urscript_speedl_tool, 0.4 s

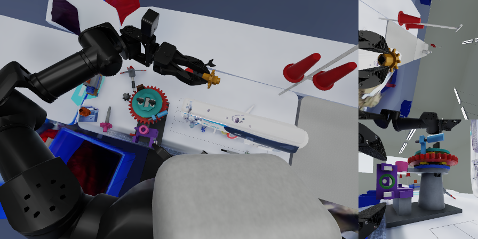R -113 768 52, -74 -1 68, 0 100 2, 89. L 81 502 238, 91 9 -40, -37 -20 -91, 26. Camera 863, 0 98 20, 100 0 0

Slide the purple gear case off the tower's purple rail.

speedl(in_tool([0.000, -0.002, 0.016, 0.00, 0.00, 0.00]), a=5) # right
rq_move(11) # right
speedl(in_tool([0.000, 0.000, 0.000, 0.00, 0.00, 0.00]), a=5) # left
rq_move(223) # left
